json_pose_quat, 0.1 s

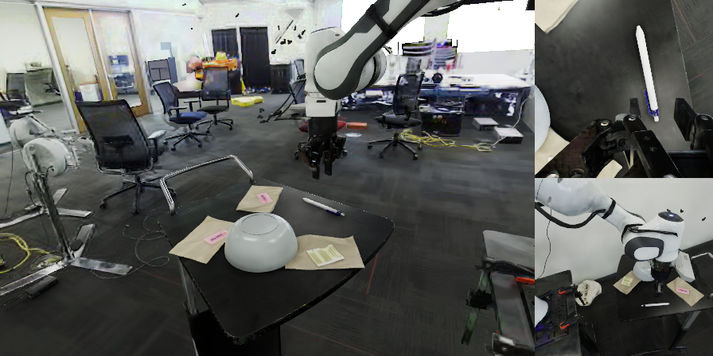R 589 -199 113, 1 -1 -100, -54 -84 1, 37. Camera 362 538 449, 43 -80 -41, -89 -45 -5
{"arm": {"position": [0.589, -0.199, 0.113], "rotation": [0.006, 0.959, -0.283, 0.006], "gripper": 0.037}}

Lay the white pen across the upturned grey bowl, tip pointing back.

{"arm": {"position": [0.597, -0.208, 0.080], "rotation": [-0.001, 0.974, -0.224, -0.003]}}
